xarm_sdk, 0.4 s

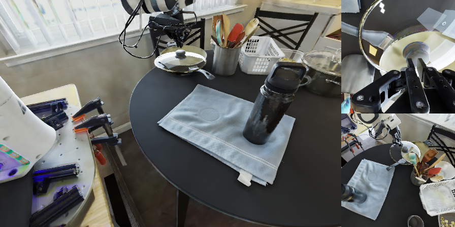R 620 263 186, 32 19 -93, -48 88 1, 12. Camera 210 -402 481, 33 65 -69, 87 -49 -4
arm.set_servo_cartesian([620.5, 262.6, 185.6, 179.1, 21.7, -151.5])
arm.set_gripper_position(117)

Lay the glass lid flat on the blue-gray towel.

arm.set_servo_cartesian([624.8, 285.1, 170.4, 180.2, 16.9, -151.4])
arm.set_gripper_position(675)
